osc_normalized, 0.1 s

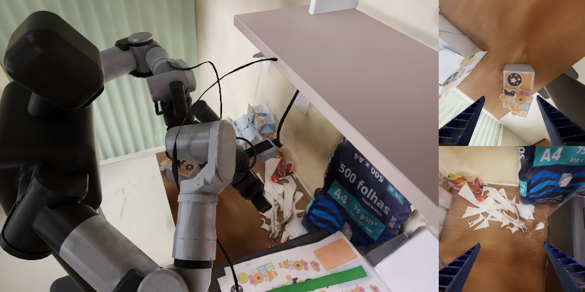R 441 -218 199, 57 9 -82, 14 -99 -1, 103. L 316 54 112, 9 -1 -100, -70 -71 -5, 86. Camera 189 -627 816, 24 68 -69, 94 -34 0

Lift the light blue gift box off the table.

[0.000, 0.000, 0.000, 0.000, 0.000, 0.000, -1.00, -0.014, -0.014, -0.007, 0.001, 0.029, -0.024, -0.66]
